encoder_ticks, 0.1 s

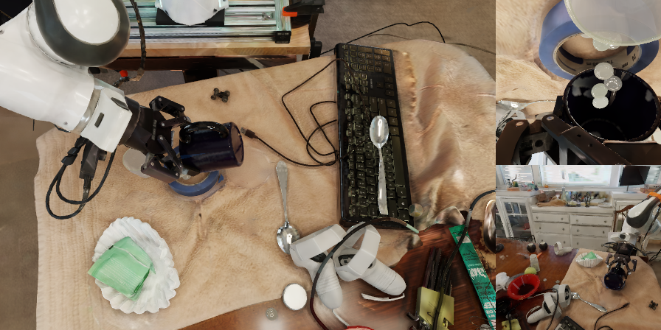R joints -73 37 59 -138 18 143 -123, 460 56 73, -2 71 -70, -100 -1 2, 83. Camera 777 145 641, -45 0 -89, 0 100 1
1218,2470,2724,476,2248,3677,652,83

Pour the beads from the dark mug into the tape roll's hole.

1189,2541,2725,514,2258,3633,607,43
